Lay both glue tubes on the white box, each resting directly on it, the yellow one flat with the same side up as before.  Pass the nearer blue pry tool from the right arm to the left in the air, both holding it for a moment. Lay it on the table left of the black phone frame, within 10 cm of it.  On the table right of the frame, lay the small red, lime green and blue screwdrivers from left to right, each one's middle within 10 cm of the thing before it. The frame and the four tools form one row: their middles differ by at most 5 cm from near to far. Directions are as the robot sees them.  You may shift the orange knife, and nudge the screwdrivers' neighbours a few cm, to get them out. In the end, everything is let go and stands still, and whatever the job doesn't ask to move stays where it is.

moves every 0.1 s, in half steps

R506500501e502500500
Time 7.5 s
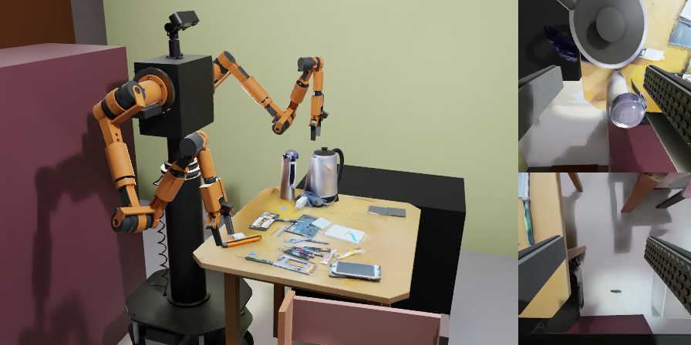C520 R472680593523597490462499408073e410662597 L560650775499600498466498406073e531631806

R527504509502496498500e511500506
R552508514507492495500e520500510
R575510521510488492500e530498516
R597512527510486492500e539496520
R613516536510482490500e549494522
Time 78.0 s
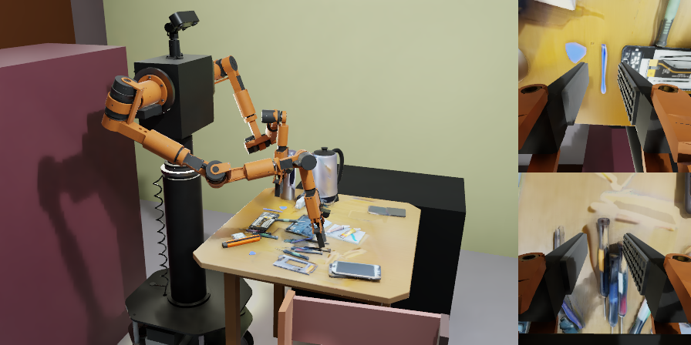C520 R556711648525597494475500403027e463638626 L519698734495600502465500406029e508655795

R503500496500500500486
R501500494
R501500494
R503502494e494508509
R503502496e493508513
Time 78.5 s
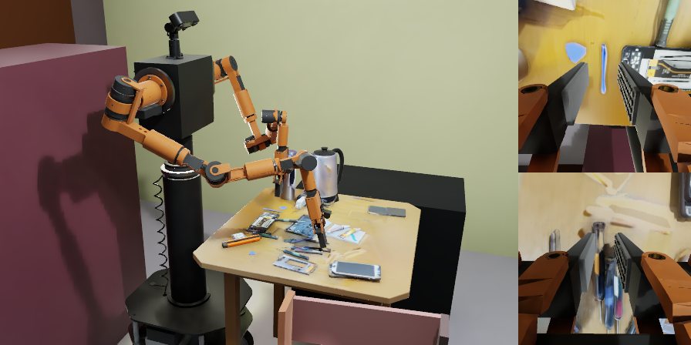C520 R556711646525597493475500403019e463638627 L519698734495600502465500406029e508655795

R500502498
R501500496
R503500494
R503500494
R503500494
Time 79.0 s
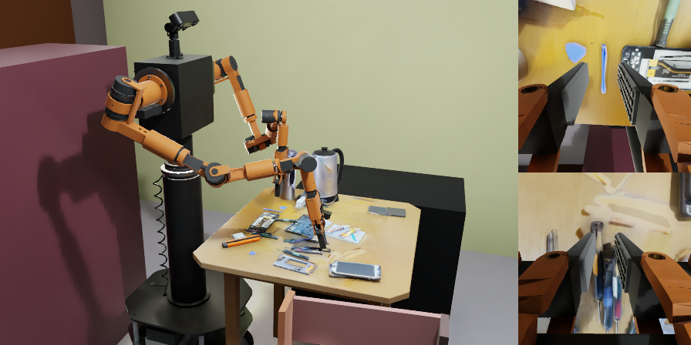C520 R556711645525597493475500403019e463639628 L519698734495600502465500406029e508655795

R503500494
R501500496e494508509
R501500496e492510511
R501502494
R503502494
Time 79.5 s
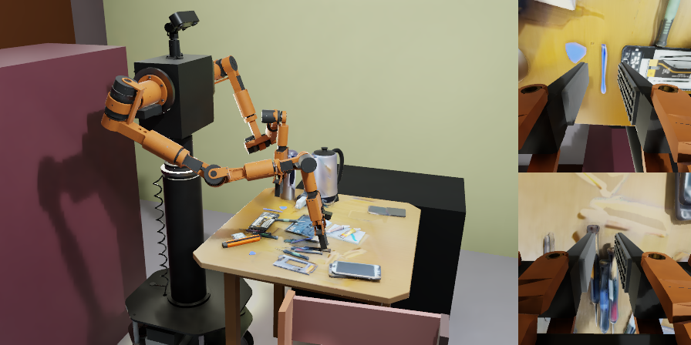C520 R557711644525597493475500403019e462639629 L519698734495600502465500406029e508655795

R501500494
R501500494
R503500494
R503500494
R503500494
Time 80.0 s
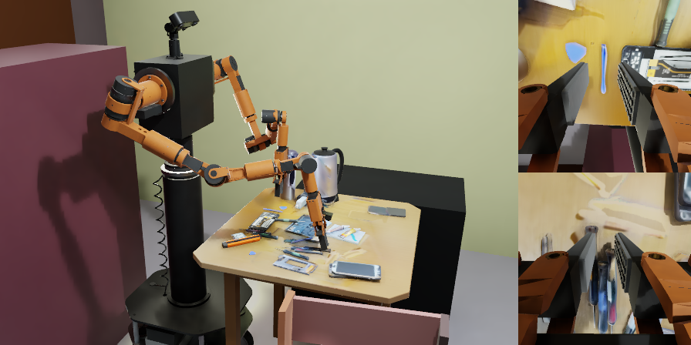C520 R557712643525597493476500403019e462639629 L519698734495600502465500406029e508655795

R501502494e493508507
R501500494e492508509
R501502496
R503500496
R503500494
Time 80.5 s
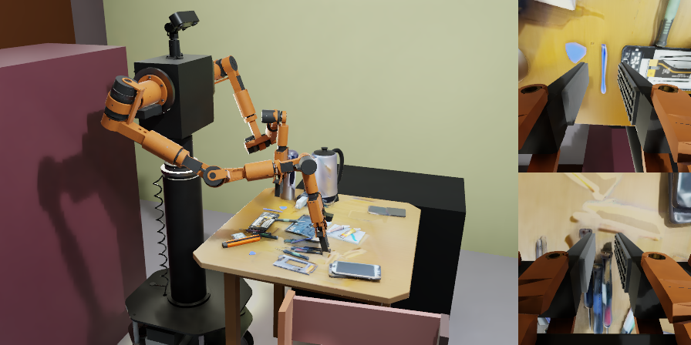C520 R557712642525597493475500403019e462639629 L519698734495600502465500406029e508655795

R503500494
R503502496
R500504498
R500504498
R500504498
